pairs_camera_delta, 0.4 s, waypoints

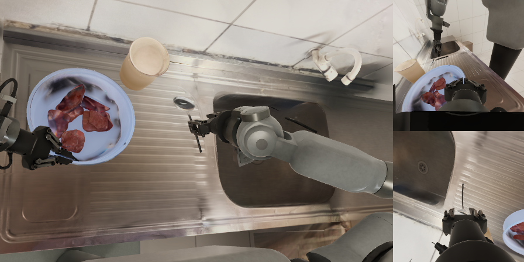R 7 -33 972, -39 -15 91, -89 32 -33, 61. L -278 69 781, 47 34 82, -26 93 -25, 5. Camera 1020, 46 -25 -85

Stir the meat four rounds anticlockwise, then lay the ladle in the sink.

R: position x=-10 y=+4 z=+19 rotation rx=-0.5 ry=-0.4 rz=+0.2 grip=-31 | L: position x=+0 y=+0 z=+0 rotation rx=-0.5 ry=-0.5 rz=-0.5 grip=-5
